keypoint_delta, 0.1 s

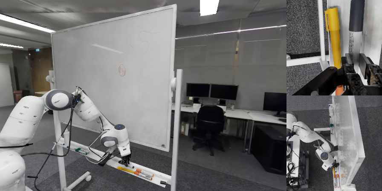R -111 670 881, 12 97 22, 44 -26 86, 17. Camera 711, 0 16 99, 100 -1 0

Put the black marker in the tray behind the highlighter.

R507499509506494520490502491
